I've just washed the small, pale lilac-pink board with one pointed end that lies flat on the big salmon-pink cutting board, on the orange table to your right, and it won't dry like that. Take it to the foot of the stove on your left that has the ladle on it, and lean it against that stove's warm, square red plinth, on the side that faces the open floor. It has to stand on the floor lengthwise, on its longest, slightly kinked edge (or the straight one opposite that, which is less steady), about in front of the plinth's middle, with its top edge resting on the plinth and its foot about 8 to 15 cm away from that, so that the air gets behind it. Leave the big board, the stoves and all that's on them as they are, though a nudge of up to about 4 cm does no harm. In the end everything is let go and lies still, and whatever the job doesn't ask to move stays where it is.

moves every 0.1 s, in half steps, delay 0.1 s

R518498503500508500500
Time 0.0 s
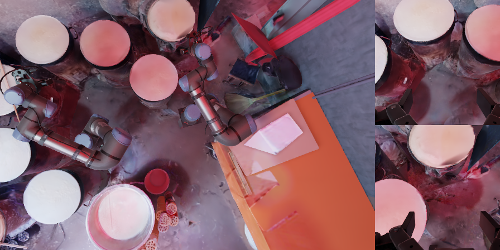C582 R535806397488588546596499527087 L320802335484586548596503528087

R537496504499516502500
R574492509499532502500
R593490510499540504500
R623486514499554504500
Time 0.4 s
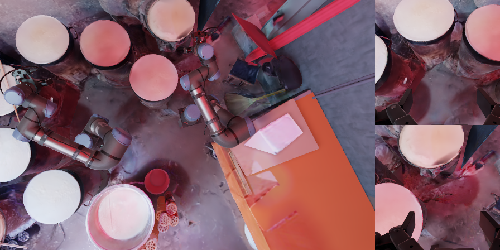C582 R543805398493588547599500514087 L320802335484586548596503528087

R640484516499560504500
R653482510499566504500
R653484504499564504500
R653484488498564506500
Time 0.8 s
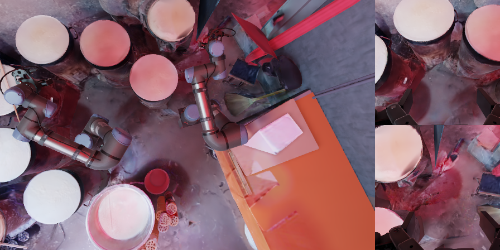C582 R569802400509588546597503476087 L320802335484586548596503528087

R654484480498566506500
R655484466499566504500
R653484459499564504500
R650484445499562504500
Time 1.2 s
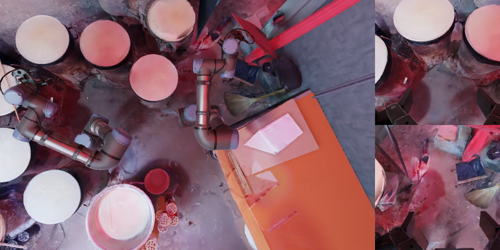C582 R597799396524589538579505438087 L320802335484586548596503528087

R646484439498562506500
R640484426499562504500
R636484420499562504500
R629484406499560504500
